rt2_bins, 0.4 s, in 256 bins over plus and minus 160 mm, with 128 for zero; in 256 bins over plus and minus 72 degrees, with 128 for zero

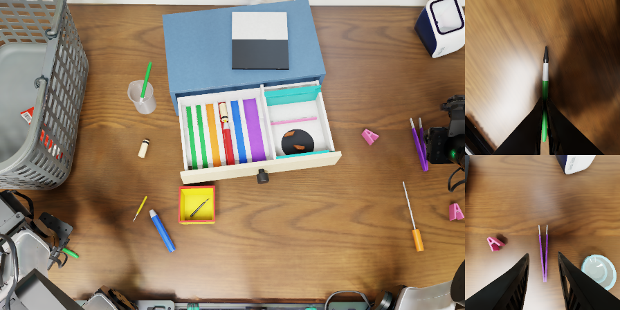R 368 -392 82, 61 2 -79, 4 -100 1, 39. L 148 416 14, 13 23 -96, 89 -45 1, 7. Camera 33 39 898, 33 0 -94, 0 -100 0

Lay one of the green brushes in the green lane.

0 128 128 128 128 128 128 150 128 128 128 128 128 128 255
